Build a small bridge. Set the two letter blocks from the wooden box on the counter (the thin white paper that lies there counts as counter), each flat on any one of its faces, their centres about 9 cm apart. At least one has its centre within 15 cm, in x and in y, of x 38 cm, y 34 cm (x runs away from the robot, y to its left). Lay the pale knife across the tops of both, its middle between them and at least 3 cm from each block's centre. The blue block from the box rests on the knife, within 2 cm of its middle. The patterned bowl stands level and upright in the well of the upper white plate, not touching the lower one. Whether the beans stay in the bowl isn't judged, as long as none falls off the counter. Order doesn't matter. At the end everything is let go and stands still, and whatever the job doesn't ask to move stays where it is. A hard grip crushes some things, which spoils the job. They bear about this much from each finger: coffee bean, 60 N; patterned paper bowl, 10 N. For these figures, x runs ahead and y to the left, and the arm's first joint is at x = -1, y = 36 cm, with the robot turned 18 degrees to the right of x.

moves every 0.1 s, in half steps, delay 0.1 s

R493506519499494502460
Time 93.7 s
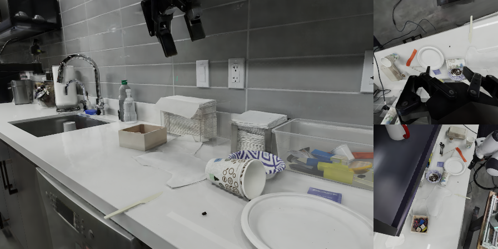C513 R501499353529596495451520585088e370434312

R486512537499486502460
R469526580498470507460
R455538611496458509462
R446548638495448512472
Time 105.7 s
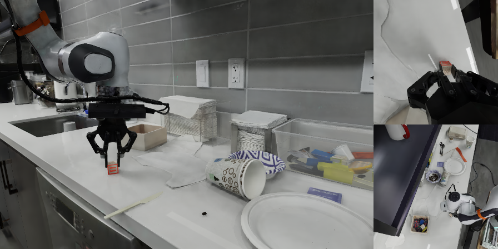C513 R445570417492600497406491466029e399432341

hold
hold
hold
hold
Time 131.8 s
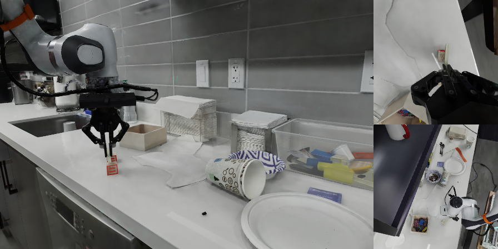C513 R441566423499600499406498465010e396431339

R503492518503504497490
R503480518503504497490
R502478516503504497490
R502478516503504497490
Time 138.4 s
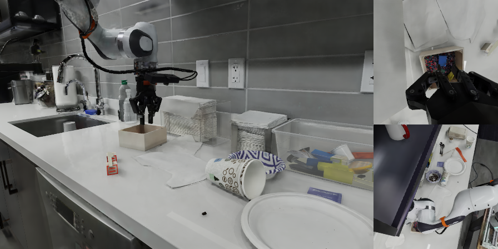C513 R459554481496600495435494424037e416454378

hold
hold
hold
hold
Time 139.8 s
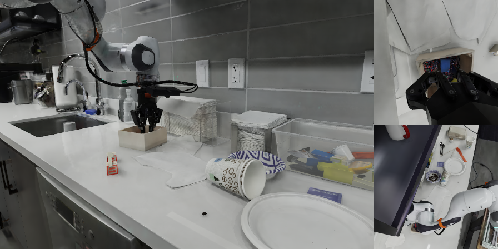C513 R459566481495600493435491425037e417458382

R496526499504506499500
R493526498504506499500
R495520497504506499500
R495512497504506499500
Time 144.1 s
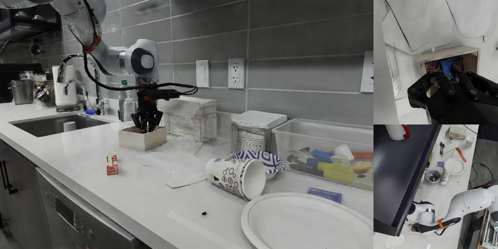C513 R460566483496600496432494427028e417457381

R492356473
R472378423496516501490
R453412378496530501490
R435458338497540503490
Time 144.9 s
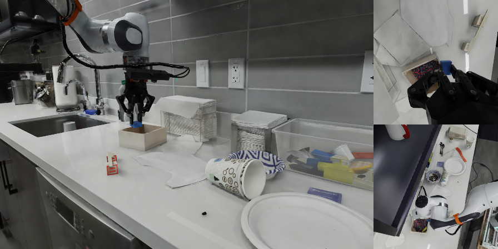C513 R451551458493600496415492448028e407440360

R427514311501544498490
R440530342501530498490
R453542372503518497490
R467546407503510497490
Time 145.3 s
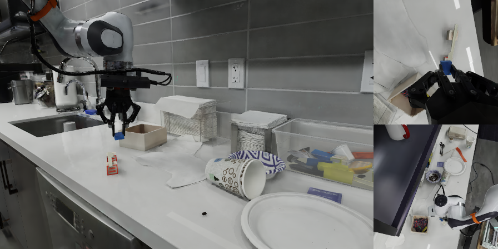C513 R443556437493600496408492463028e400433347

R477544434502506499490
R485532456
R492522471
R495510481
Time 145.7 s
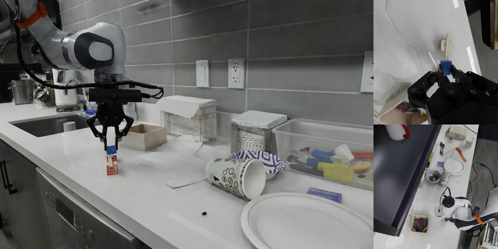C513 R440563430493600497407492465028e399432344

R496504485
R498500486
R498498486
R499496488
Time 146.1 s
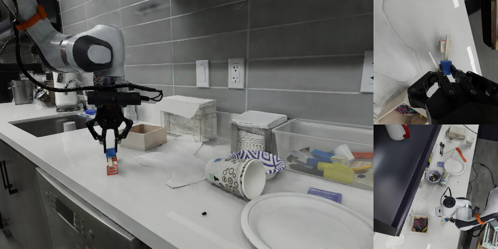C513 R440564430493600497407492465028e399432344

R498496486
R497496488
R497494490
R496492493
R496492495
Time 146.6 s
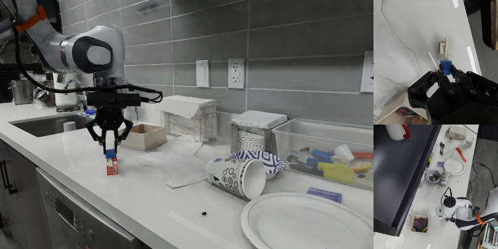C513 R440564429493600497406492465028e398432343

R497494497
R499496498
hold
hold
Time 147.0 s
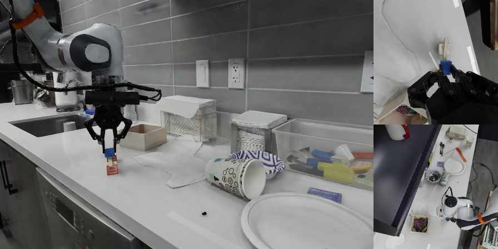C513 R440563428493600498406493465028e398432342

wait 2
R499506502
R499510502
R499512502
R499514502
R499516504
R500516506
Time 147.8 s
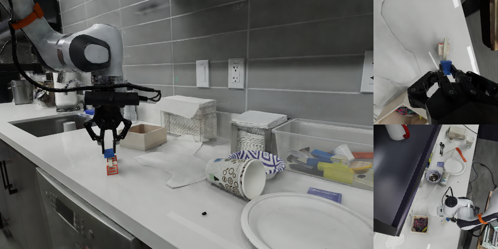C513 R439564428493600497406493466028e398432342

R500514506
R500512508
R500510508
R500510508
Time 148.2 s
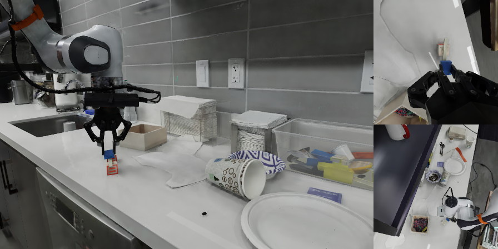C513 R439564427493600498406493466028e398432342

R500510508
R500508508
R502506506
R502502506
R502502506
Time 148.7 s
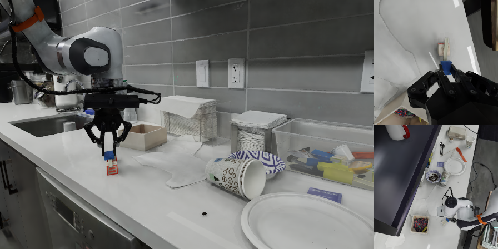C513 R439565428493600498406493465028e398432343

R502502506
R501502504
hold
hold
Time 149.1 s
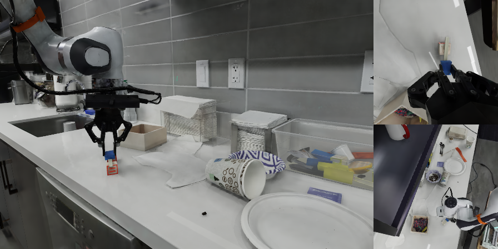C513 R439565429493600498407493465028e398432344

hold
hold
hold
R499500498500500500518
R499500498500500500518
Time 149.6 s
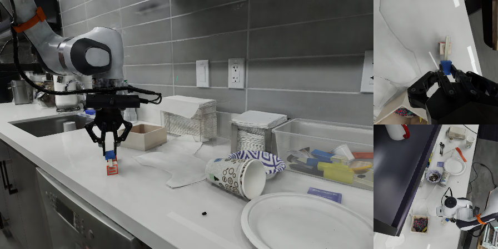C513 R440565429493600498407493465028e399432344

R499500498500500500518
R499498498500500500511
R500494500
R502492501
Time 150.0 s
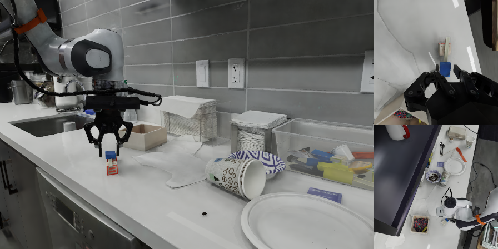C513 R439567428493600497407492465046e399432344

R502492501
R502492501
R500492500
R499494498
R499494498
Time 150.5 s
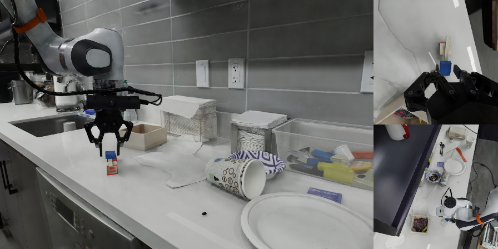C513 R440566429493600497407493465046e399432344

R499496496
R499498496
R498500494
R498502494
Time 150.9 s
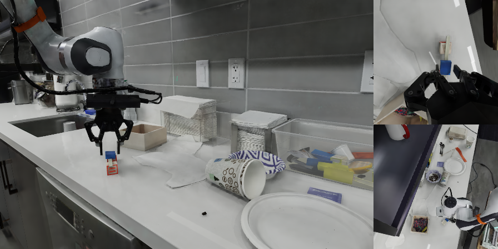C513 R440565429493600498407493465046e398432343

R498502494
R498492494
R498480494
R498460494
R499444496
R507406496
R516376499
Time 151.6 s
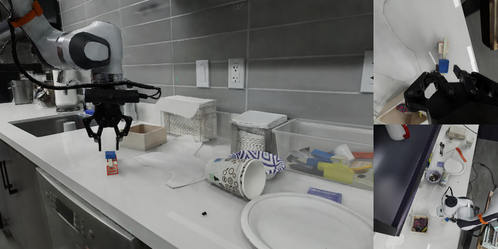C513 R439559428493600498407493465046e396431339

R562388499498516480500
R603414498497530459500
R645460492494544441500
R664494493491550434500
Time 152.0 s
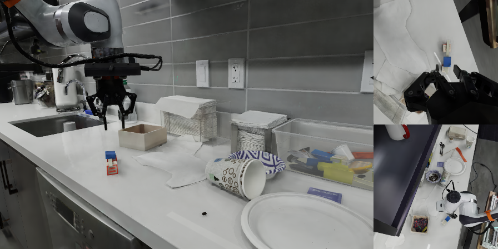C513 R451544427508600497404507475046e393430334

R675512502494552429500
R680522511496554428500
R685526520499554430500
R686528526501552429500
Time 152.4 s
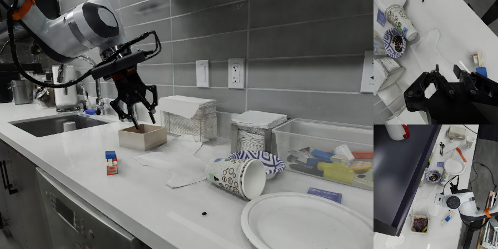C513 R477544422542590486409542499046e397431339

R689528529501552429500
R689530527499554430500
R674540525500550434500
R661550525499544440500
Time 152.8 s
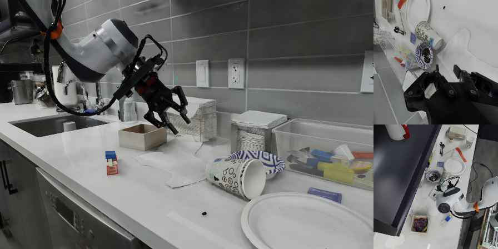C513 R503545421565570471432571519046e408437352

R629566521501530458476
R604576520501516473476
R572568519502506485479
R552556516501502489490
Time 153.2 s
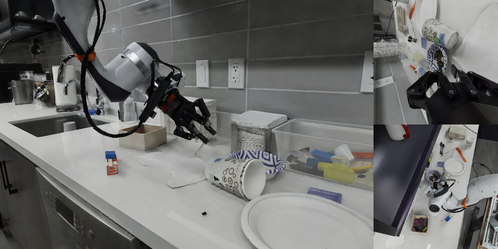C513 R518554419571559461446581525022e418444363

R531536522502500493500
R522524525505498495500
R515516525505498495500
R513516523505498495500
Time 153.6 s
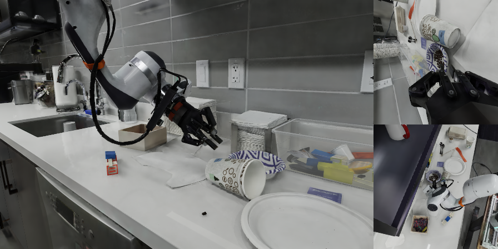C513 R521557419571558460448581526022e421447365

R512516521503498495500
R510518520503498495500
R507518519
R504516515
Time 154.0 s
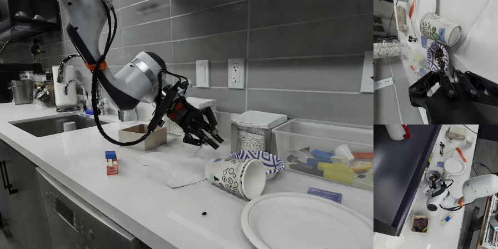C513 R522558421572557461449582526022e422448366

R503508512
R500502506
hold
R498496499
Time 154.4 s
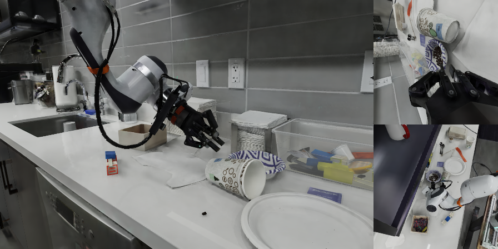C513 R523559422573557462449582526022e423449368

R498496499
R497496497
R497496497
R497498497
R497498497
R497498497
R497498497
R504510493
R511522488
R520534484
R527546480
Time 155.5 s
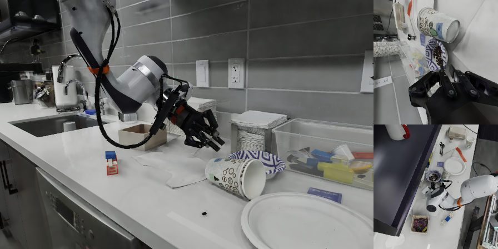C513 R523560422573557462449582526022e423450368

R533550478
R536548479
R537542483
R540536487
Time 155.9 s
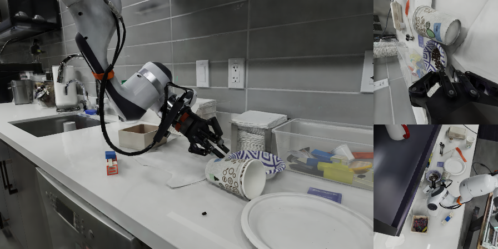C513 R526565418573557462449582526022e426451369

R538532489
R537530491
R534528495
R530526496
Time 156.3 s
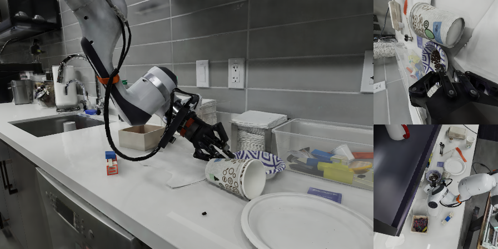C513 R530568416572557462449582526022e428453369

R525522499
R521516500
R518514503
R516512504
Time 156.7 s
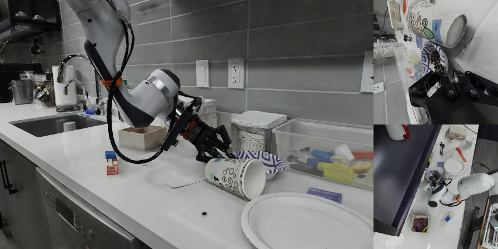C513 R531570416572557462449582526022e429454370

R515512502
R513512502
R513510501
R509508502
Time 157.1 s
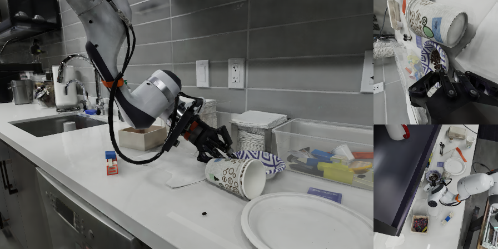C513 R532571416573557462449582526022e429455370

R504504501
hold
hold
hold
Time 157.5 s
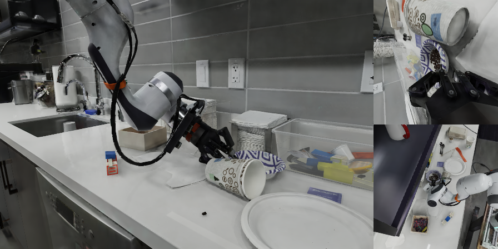C513 R533571416573557462449582526022e430456371

hold
R498498499500500500492
R498498499500500500492
R498498499500500500494
hold
R494490502
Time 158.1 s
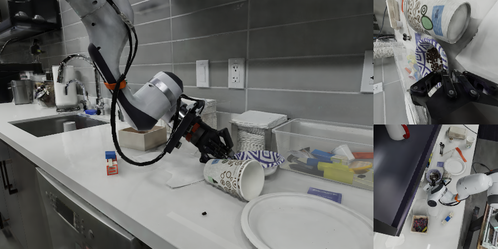C513 R533571416573557462449582526013e430456371

R489482505
R476474517501500502500
R460466528
R439460542502500506500
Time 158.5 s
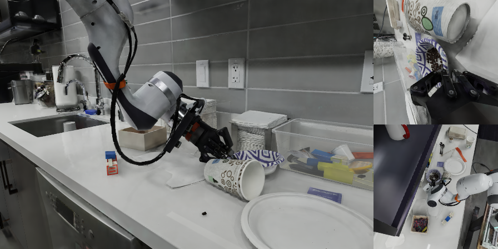C513 R532570418573557463449582527013e429455371

R423454549502502508500
R419450544501502510500
R423448535499502511500
R440452517496502509500
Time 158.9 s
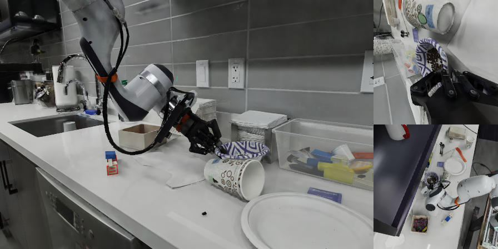C513 R523565428572561466447579530013e426453370

R453456503495502510500
R468470490494502508500
R475480484493502506500
R478488481493502506500
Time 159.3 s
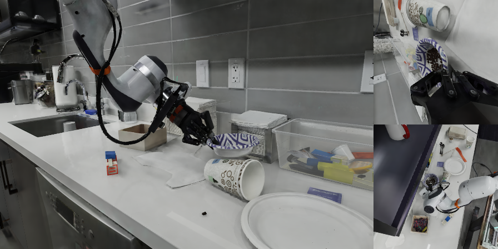C513 R520561431571562467446578531013e423451370

R478490481493502506500
R478490481493502506500
R480490481493502504500
R481490485495500504500
